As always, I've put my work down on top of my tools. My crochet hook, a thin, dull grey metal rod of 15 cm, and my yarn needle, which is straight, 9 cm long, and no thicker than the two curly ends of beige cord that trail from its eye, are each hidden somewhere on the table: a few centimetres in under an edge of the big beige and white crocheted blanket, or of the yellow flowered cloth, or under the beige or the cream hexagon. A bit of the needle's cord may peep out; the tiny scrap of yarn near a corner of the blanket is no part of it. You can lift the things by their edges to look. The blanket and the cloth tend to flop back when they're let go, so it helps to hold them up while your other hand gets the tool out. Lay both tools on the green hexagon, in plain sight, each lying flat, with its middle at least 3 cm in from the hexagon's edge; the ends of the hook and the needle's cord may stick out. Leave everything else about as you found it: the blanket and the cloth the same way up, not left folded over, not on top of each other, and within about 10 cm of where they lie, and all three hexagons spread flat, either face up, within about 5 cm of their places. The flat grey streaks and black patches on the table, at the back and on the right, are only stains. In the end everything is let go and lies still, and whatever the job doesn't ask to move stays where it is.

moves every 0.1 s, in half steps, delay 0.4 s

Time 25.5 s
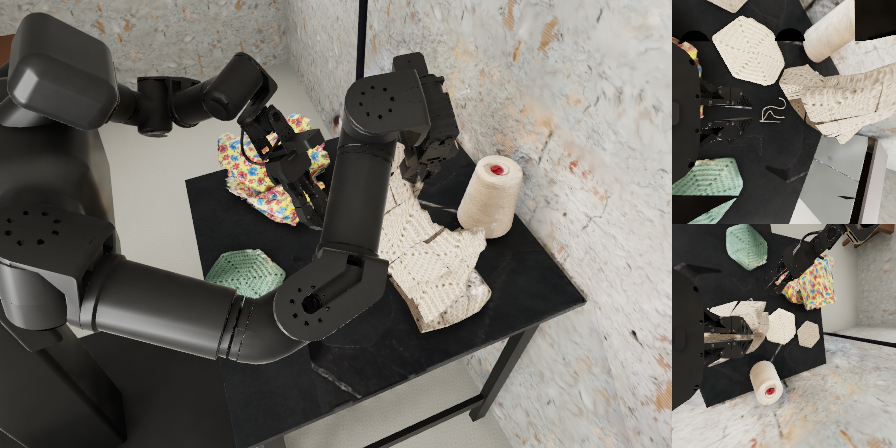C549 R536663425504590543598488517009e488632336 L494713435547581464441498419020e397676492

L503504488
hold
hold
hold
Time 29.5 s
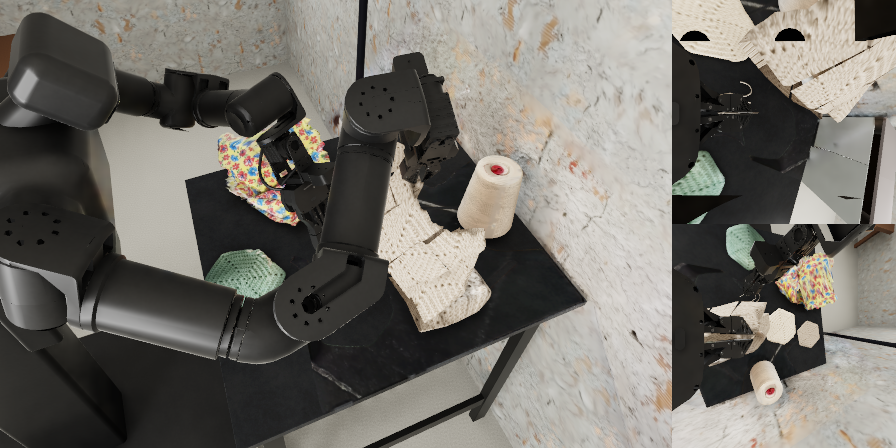C549 R536663425504590543598488517009e488632335 L496715418541582461430501429002e409669491

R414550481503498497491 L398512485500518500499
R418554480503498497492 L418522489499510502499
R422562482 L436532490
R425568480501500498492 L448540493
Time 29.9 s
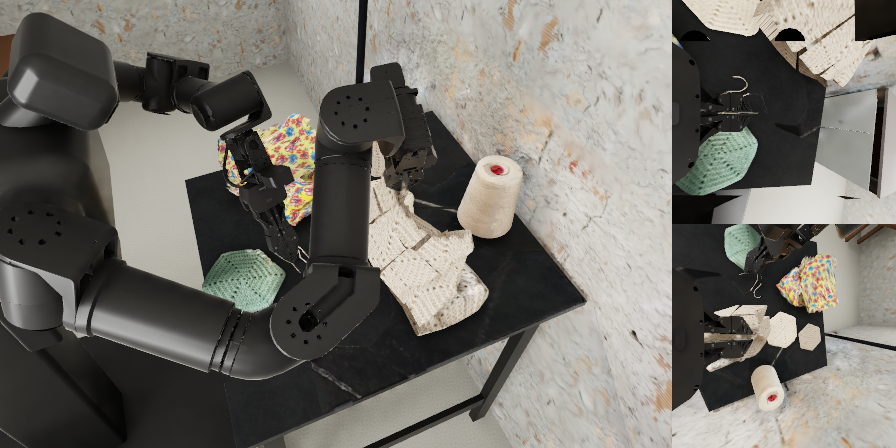C549 R527667423507590544597484516009e487635330 L472715415534583455419501441002e398667501

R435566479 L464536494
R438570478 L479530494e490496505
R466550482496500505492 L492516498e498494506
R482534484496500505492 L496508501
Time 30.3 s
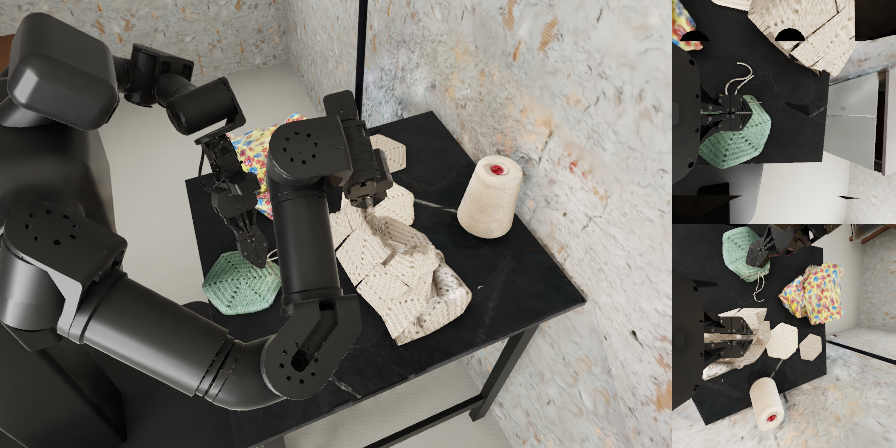C549 R512675420512588546596479516009e483645323 L457719413531582453416501446000e389665506

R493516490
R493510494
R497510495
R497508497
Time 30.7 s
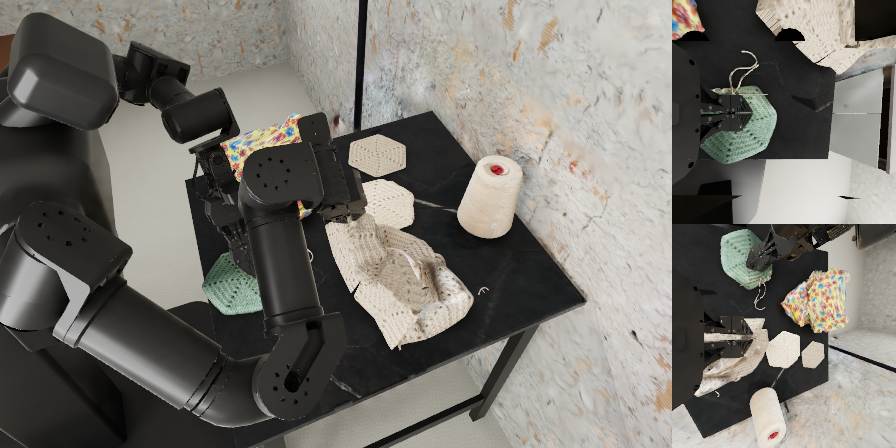C549 R504683418512588547596478517009e479652320 L454724413530583452415500447000e386665507

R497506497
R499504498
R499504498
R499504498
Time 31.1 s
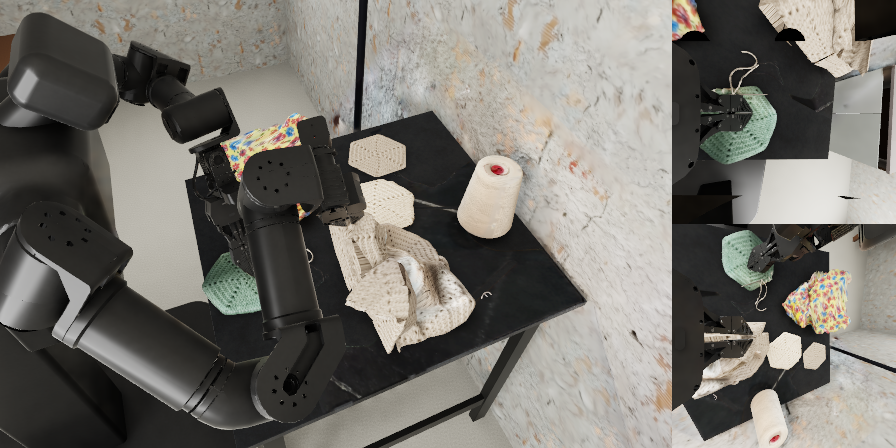C549 R504684418511588546596479517009e478653320 L454724413530583452415500447000e386665507

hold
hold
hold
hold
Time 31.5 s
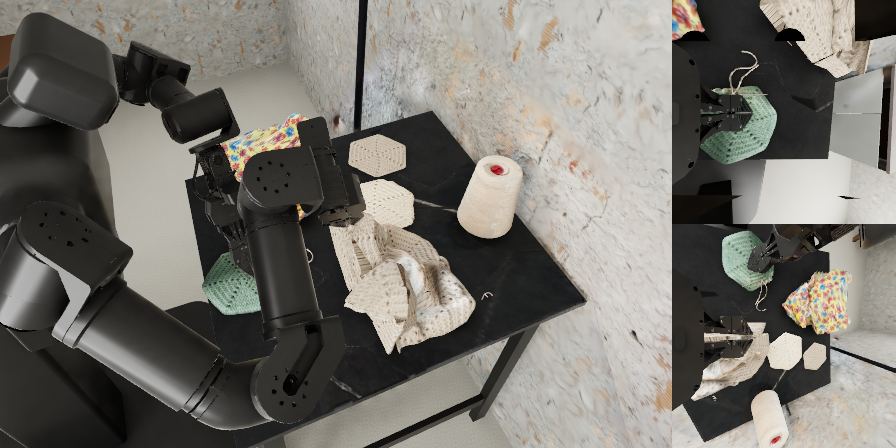C549 R503685418511588546596479517009e478653320 L454724413530583452415500447000e386665507

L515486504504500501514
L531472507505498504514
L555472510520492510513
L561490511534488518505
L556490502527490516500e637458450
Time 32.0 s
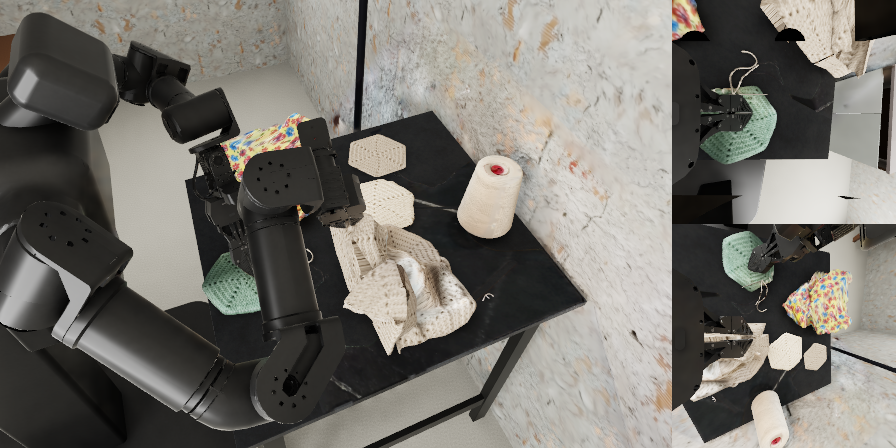C549 R503685417511588546596479517009e478653319 L453724413529583453415499447001e388665506

L551498517527490514500e610436472
L533512516517494507500
L514524508506498502500
L498522501e500484515
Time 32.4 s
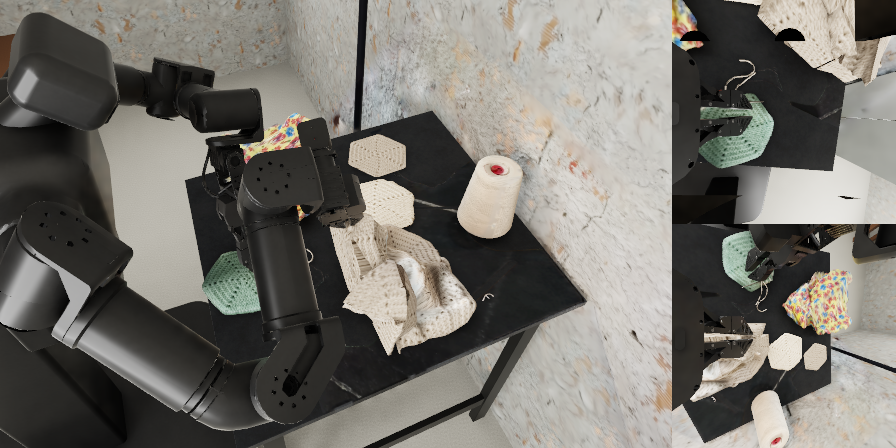C549 R503685417511588546596479517009e478653319 L460721413522591465418498443013e404667497

L494516498e503472518
L500508506
L501506504
L502502501501502498487
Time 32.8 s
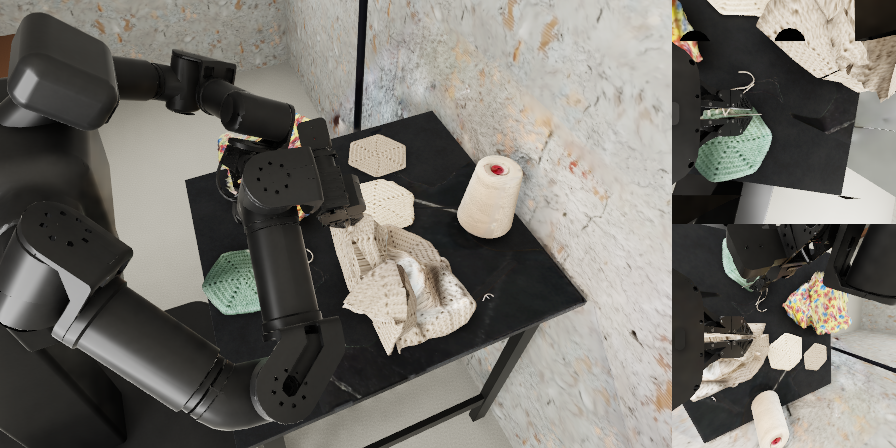C549 R503685417511588546596479517009e478653319 L466724414519595475420500440013e416661494

L500502500501502498487e504484507
L499502502500500500492e504484507
L499502504
hold
